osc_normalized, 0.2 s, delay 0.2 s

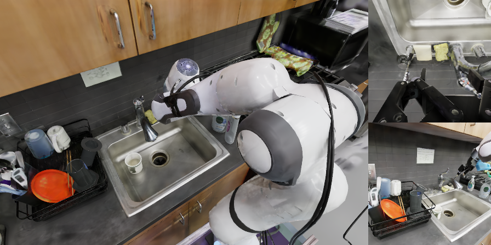R 551 -37 352, 53 -1 -85, 1 100 0, 77. Camera -93 278 972, 58 -37 -72, -54 -84 0

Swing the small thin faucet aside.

[0.014, -0.172, -0.020, 0.001, -0.006, -0.001, -0.72]
